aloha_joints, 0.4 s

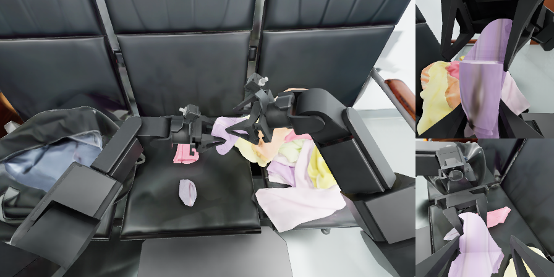R joints -17 22 22 -106 -47 38 62, 490 -40 328, 28 78 -56, 94 -34 0, 62. L joints 21 -16 -27 76 21 -69 -3, 482 -18 271, 1 -99 -11, -100 -1 0, 32. Torso joints 140. Base. Camera 219 24 695, 51 0 -86, 0 -100 0
[0.372, -0.285, -0.476, 1.330, 0.364, -1.197, -0.056, 0.32, -0.301, 0.382, 0.387, -1.843, -0.822, 0.666, 1.089, 0.62, 0.140, 0.000, 0.000, 0.000]

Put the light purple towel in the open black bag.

[0.372, -0.280, -0.477, 1.330, 0.364, -1.197, -0.054, 0.00, -0.301, 0.382, 0.387, -1.843, -0.822, 0.666, 1.087, 0.72, 0.140, 0.000, 0.000, 0.000]
